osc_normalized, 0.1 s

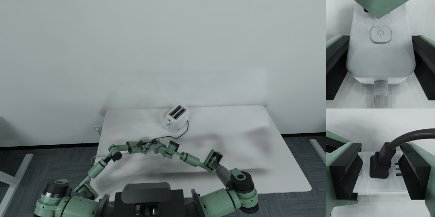R 512 7 61, 65 34 -68, 43 -90 -4, 35. L 495 44 21, 33 -69 -64, -90 -43 -1, 49. Camera -129 -35 1272, 64 -4 -77, -5 -100 2

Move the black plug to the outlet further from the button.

[0.000, 0.000, 0.000, 0.000, 0.000, 0.000, 0.11, 0.000, 0.000, 0.000, 0.000, 0.000, 0.000, 0.01]
